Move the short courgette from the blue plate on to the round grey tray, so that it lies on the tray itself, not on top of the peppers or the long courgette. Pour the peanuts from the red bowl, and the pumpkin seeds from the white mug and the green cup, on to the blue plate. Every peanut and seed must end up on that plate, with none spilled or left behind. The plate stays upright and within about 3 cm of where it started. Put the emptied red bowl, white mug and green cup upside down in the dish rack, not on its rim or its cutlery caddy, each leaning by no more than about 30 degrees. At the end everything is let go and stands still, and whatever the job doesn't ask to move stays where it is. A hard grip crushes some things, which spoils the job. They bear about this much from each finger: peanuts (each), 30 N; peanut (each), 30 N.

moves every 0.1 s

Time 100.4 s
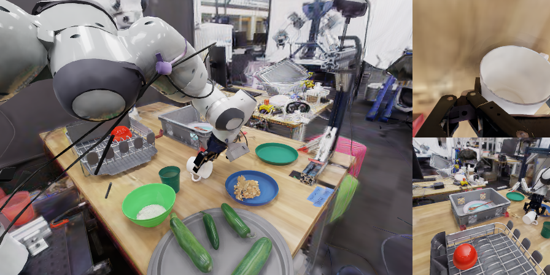C525 R488620427449586509445476420071e454505340

R509503503498501498490
R508502505
R508502505498501498517
R508502505498501498517
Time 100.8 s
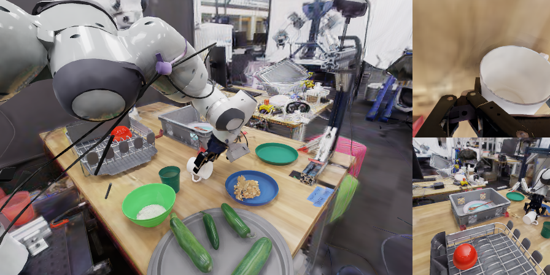C525 R488620426449586509445476420074e454505340

R508502505498501498517
R507502505499501498511
R504502505
R502503503
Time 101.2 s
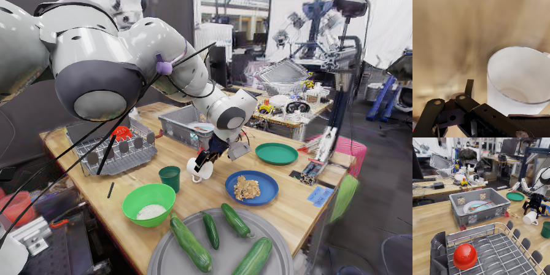C525 R490620428451587509444477420088e454505341

R500502502
hold
hold
hold
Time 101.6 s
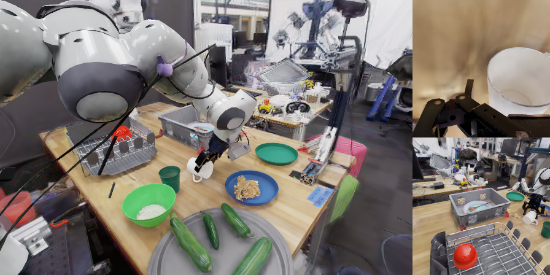C525 R490621428451587509444476421088e454506342

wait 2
R500499499498499498500
R499499499496498495500
R499498500489496486500
R498497501483493477500
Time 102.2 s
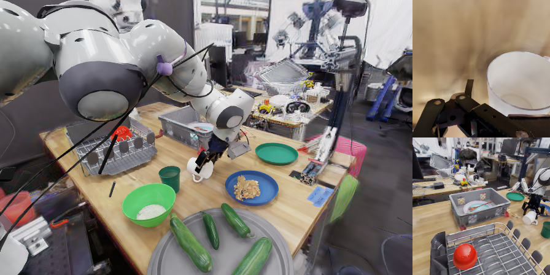C525 R491621428454589505444475421088e453506343

R496494502477490467500
R494490502473488461500
R493487500472487458500
R494485497472487457500
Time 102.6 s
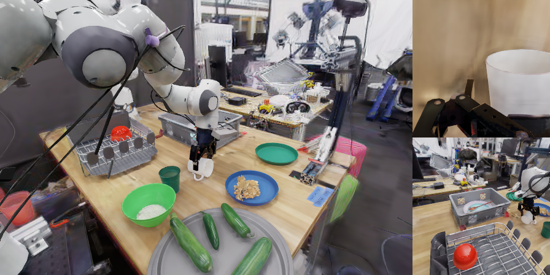C525 R490622430487596477444474421088e445498357

R496486495472487457500
R497487492472487457500
R498489491474488461500
R498490493476490464500
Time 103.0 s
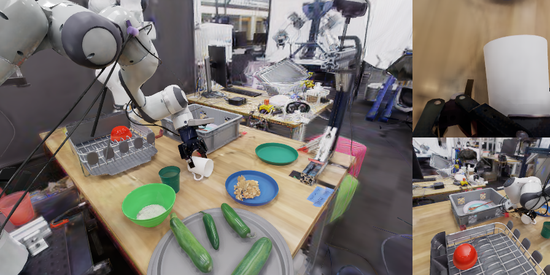C525 R489620431532581452445475421088e431494375

R499492494482493473500
R500496495488495481500
R503500495493498490500
R505502495497499495500
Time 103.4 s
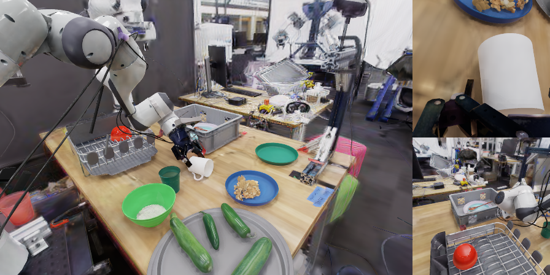C525 R488617431555562443444476420088e422496384

R505502495
R503503496
R499504497
R498504498
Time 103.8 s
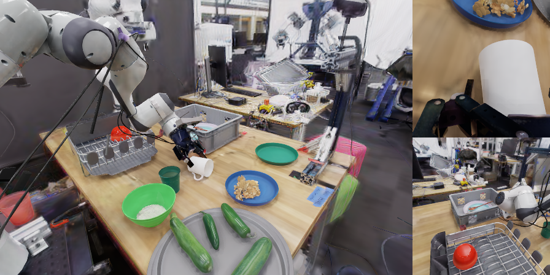C525 R490617430556561443444476421088e422497384

R497504498
R498503499
R498502499
R498501500
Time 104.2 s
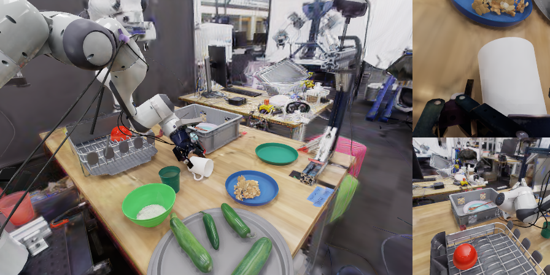C525 R489618430555560443444476421088e422497384

hold
hold
hold
hold
hold
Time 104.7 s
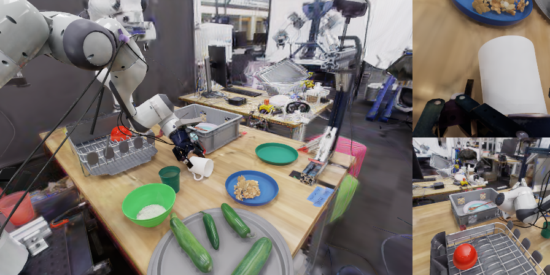C525 R489618430555561443444476421088e422497384

hold
hold
R500500498500501501460
R500500498500501501460
R500500498500501501460
